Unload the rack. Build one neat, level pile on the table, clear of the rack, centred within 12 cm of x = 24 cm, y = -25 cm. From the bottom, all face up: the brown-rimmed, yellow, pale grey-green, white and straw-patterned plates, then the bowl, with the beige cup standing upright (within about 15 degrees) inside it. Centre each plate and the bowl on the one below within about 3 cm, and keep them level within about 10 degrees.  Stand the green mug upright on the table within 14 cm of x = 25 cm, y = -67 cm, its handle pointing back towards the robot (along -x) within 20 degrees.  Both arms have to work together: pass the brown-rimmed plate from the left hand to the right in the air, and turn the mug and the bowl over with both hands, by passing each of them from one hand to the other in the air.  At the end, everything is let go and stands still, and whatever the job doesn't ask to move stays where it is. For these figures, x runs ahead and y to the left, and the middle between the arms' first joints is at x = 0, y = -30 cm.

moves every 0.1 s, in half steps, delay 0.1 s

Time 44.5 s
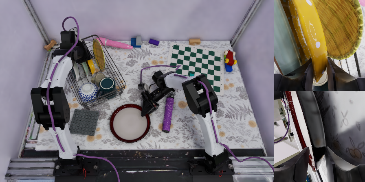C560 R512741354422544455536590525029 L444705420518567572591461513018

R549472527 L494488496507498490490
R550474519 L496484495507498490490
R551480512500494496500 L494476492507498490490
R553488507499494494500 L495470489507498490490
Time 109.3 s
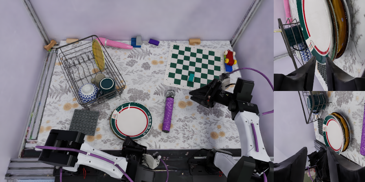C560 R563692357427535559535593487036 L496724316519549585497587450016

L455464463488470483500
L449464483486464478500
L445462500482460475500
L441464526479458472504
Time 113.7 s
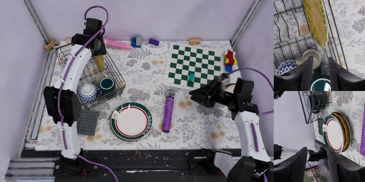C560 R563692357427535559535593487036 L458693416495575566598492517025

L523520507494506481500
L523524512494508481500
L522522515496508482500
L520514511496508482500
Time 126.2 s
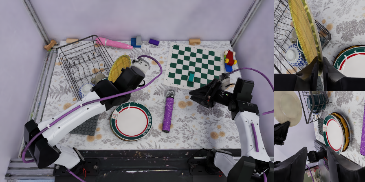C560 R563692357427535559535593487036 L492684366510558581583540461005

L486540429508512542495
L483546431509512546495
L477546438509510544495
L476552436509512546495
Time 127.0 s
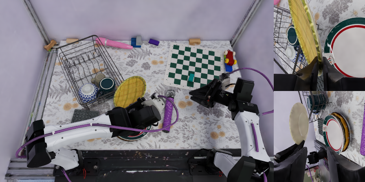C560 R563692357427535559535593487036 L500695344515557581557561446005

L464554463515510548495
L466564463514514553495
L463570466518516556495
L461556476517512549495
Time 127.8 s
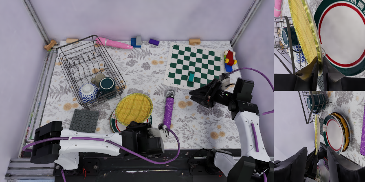C560 R563692357427535559535593487036 L502712330516558580524577440005

L463544501519512538495
L461540506521512537495
L461538506520510535495
L462530508519508533495
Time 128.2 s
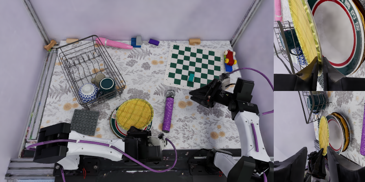C560 R563692357427535559535593487036 L501719328517558580510579440005

L464524512519506529495
L462520512518504527495
L460520513518502525495
L460522513518500525495
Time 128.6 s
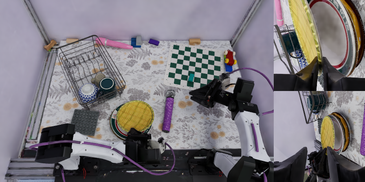C560 R563692357427535559535593487036 L501722327518558580504581441005

L458522514518500525495
L458518514517500523495
L457510512516500521495
L460504513518498521495
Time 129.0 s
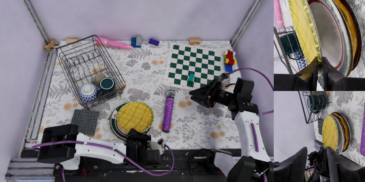C560 R563692357427535559535593487036 L501725327518557580501581441005

L459502511517498519495
L457502512518496521495
L457504512516496521495
L462502512515496520495
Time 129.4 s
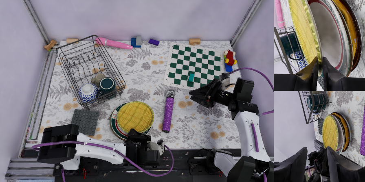C560 R563692357427535559535593487036 L500726327518556581500582443005

L469498509511498515495
L479496507507498512495
L488494503505498507495
L496494502
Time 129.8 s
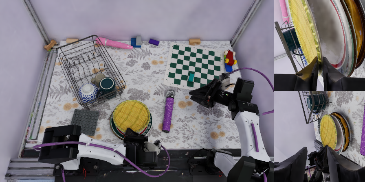C560 R563692357427535559535593487036 L496726329513553584495585447005

hold
hold
L505500498
L505500498
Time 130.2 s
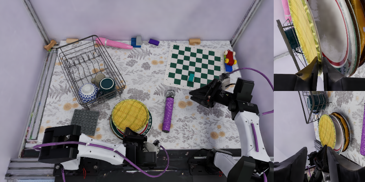C560 R563692357427535559535593487036 L495726329511552585493585448005

L506500499
L506500499
L506500499
L506498499
L506498499
L504510498
L500524496
L499532494
L498536495
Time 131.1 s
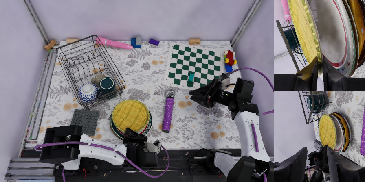C560 R563692357427535559535593487036 L496726329512552584494585448005

L494530496
L490524498
L491516500500500500514
L490510502500500500511
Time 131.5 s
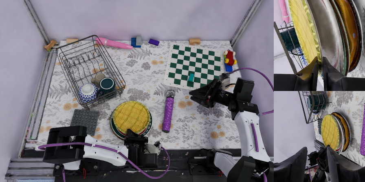C560 R563692357427535559535593487036 L497729328512552584495585448005

L489506494498500501510
L486504484
L484498470
L481492458
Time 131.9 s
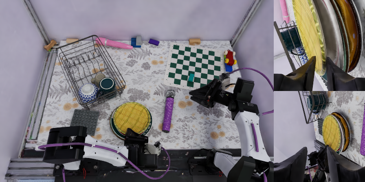C560 R563692357427535559535593487036 L497729327513552585496586449016

L482486453
L480482454
L475484454498496505500
L472486456499494507500
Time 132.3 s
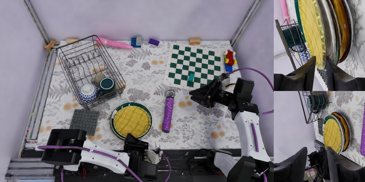C560 R563692357427535559535593487036 L497726320516551584497586448016

L468484453491490504500
L463480451483484501500
L457472458471476493507
L450468461461470491507
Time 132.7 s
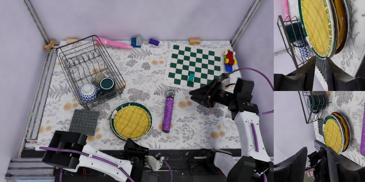C560 R563692357427535559535593487036 L498721313516551584501585448017

L439466485453466488510
L434462505450466485505
L430470535451468487508
L435478555454470490505
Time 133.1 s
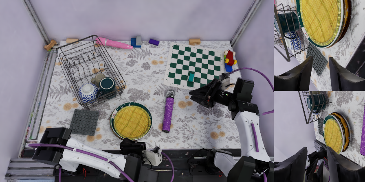C560 R563692357427535559535593487036 L494713312513562577519575437028

L447492548459482496500
L457500547462490499500
L466504548462496497500
L476508545464498494500
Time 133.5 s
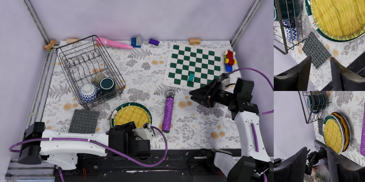C560 R563692357427535559535593487036 L484708324505571570534565432031

L481506550467500488508
L488504551468504486508
L495506544471506484506
L496502550472506482505
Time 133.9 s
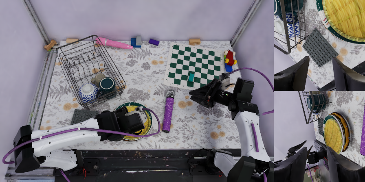C560 R563692357427535559535593487036 L477706334500578563542557429039

L499502553471508480505
L503500551475508478500
L498500560474506476500
L501506561474508476500
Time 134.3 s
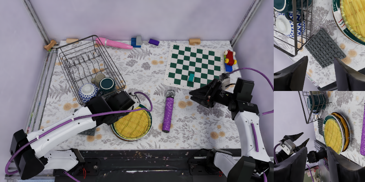C560 R563692357427535559535593487036 L471705344500583556549549428043

L501508561474508476500
L493508564475504474500
L495506563475506472500
L491506569476504469500
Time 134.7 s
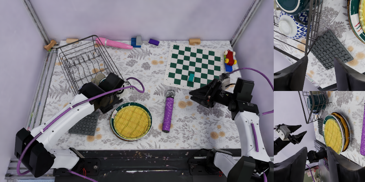C560 R563692357427535559535593487036 L465705355500588548556540427043

L484508568472502466500
L481512556471502465500
L482514543472502466500
L496512521476506471500
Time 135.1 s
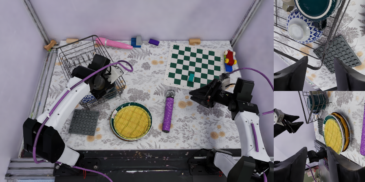C560 R563692357427535559535593487036 L457704368504591540566528430043

L504514509476506469500
L506514504476504469500
L502516504476500469500
L501516502478498470500
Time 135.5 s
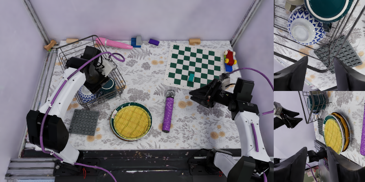C560 R563692357427535559535593487036 L453705373509594533570518431043

L509514496482502473500
L521514493487506475500
L525516493490508476500
L530520493492508477500
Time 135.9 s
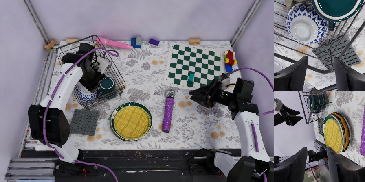C560 R563692357427535559535593487036 L450707374511595528574511433043

L529524496491506480500
L527524497491506480500
L524522496494506481500
L524518496494506481500
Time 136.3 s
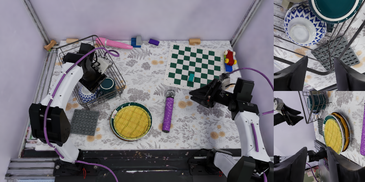C560 R563692357427535559535593487036 L451708374512596526574509433043

L524514496496506480500
L524514496496506480500
L524514496496506480500
L522514495496506482500
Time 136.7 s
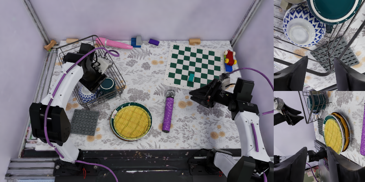C560 R563692357427535559535593487036 L451709374514596525574507433043

L520512496495504485500
L518506496497504488500
L514500498499504492500
L508500499
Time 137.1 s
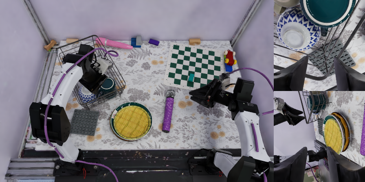C560 R563692357427535559535593487036 L453710373519595524573502432043

L504500498
hold
hold
hold
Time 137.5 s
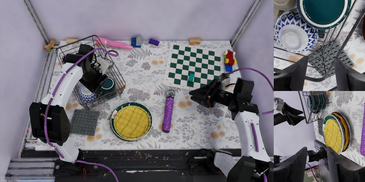C560 R563692357427535559535593487036 L454710373522595523572500431043

L500518500
L503532501501502502500
L504550505
L507550510
L509536516
L508528518505502502495
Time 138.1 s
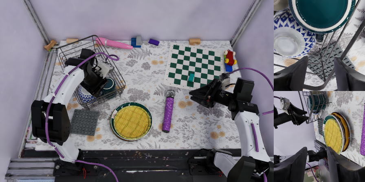C560 R563692357427535559535593487036 L454718373521595521572499431043

L508524518507502501495
L508522514
L509522511
L508514509
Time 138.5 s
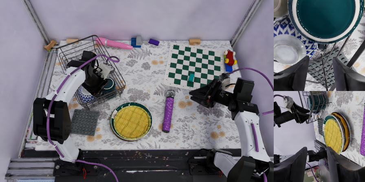C560 R563692357427535559535593487036 L454722374521595522572500431039

L510512509503502501492
L510514507501502502492
L511518504501502502494
L511520504
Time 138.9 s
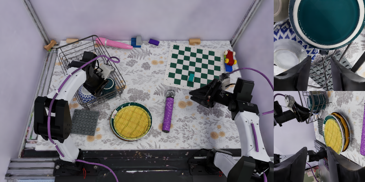C560 R563692357427535559535593487036 L455724376522595523572500431032

L510514502
L510504502
L508500503
L506500499
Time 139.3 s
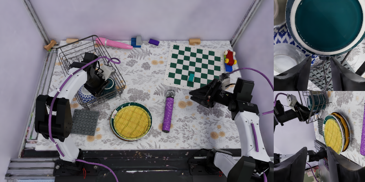C560 R563692357427535559535593487036 L455726376522595523572500430032

L506500499
L506500499
L506500499
hold
hold
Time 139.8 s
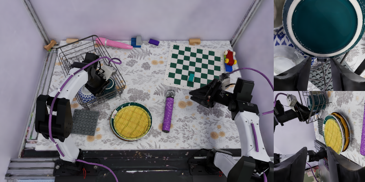C560 R563692357427535559535593487036 L456726376522595523571501429032

hold
hold
hold
hold
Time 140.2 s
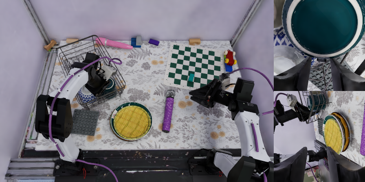C560 R563692357427535559535593487036 L456726376521595523571501429032

hold
L499500498500498500468
L499500498500498500468
L500500500500500500480
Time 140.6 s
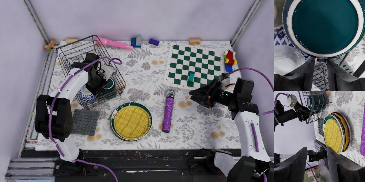C560 R563692357427535559535593487036 L456726376521595523571501430016

L500498500500500500488
L500498500500500500488
L500498500500500500488
L500488500
L500478500
L500454500
L500432500
L500406500
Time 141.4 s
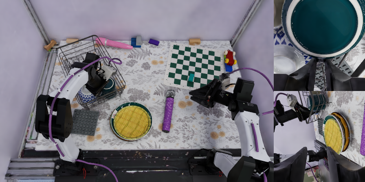C560 R563692357427535559535593487036 L456725376520595522571501430013

L504390505
L506388504
L505392502
L505424498
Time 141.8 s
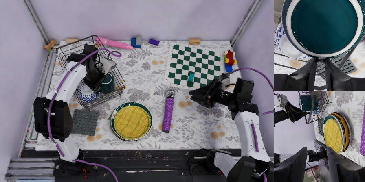C560 R563692357427535559535593487036 L455713376519595523572502430013

L505452496
L505474496
L504478500
L508476508507502495490
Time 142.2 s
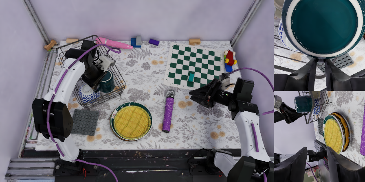C560 R563692357427535559535593487036 L455708375519596520572501430013

L507474512508502494490
L507474512508502494490
L507478512507502495490
L507486506505500496490
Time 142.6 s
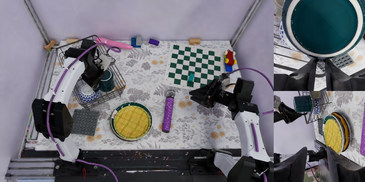C560 R563692357427535559535593487036 L455706376519596522572502430013

L504496500
hold
hold
hold
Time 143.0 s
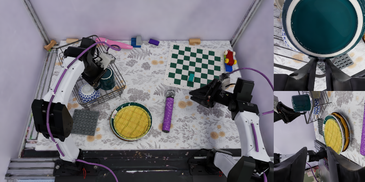C560 R563692357427535559535593487036 L456705376521595523572502430013

hold
hold
R493492499505500507500 L502494505500496491490
R483486496509500511500 L503486512501492482490
R472476491514498518500 L513476519502486469490
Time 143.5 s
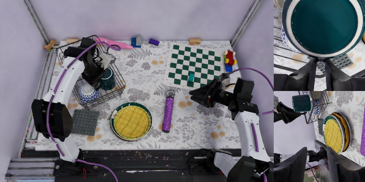C560 R563692357428535560534593487036 L457705376522595523572500430013

R464464487519496522500 L519464524503482457490
R457454486522492525500 L531454521502478451490
R457450486522490525500 L545450513502480445490
R459450487522492525500 L566448495500482441490
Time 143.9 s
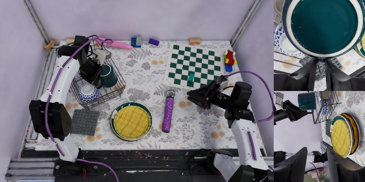C560 R559689355425524562526596493036 L458702377535591523577486437013

R460450489522492525500 L581440480499484439490
R464452487522492525500 L589440463499488439490
R467452490521494523500 L593442453497490443490
R474456492520496520500 L584452458495494450490
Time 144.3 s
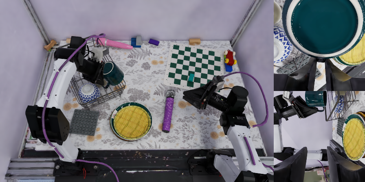C560 R554685353421511560514599501036 L467696373554581525577466445013

R474456492521498517500 L592456462492498453490
R477458493521500517500 L596456464492500453490
R477462493518500516500 L592458466492500453490
R478460494519502518500 L593452463492502453490
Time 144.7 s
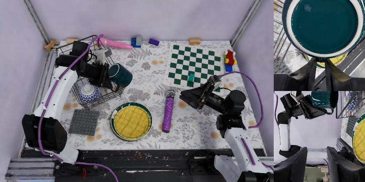C560 R549680351418500557506599508036 L478692366567571523571449451013

R479460496520502520500 L593444463492502451490
R479462498518504521500 L589444469492504453490
R480464500518504521500 L590442467490506452490
R480460500519504522500 L590440467490508452490
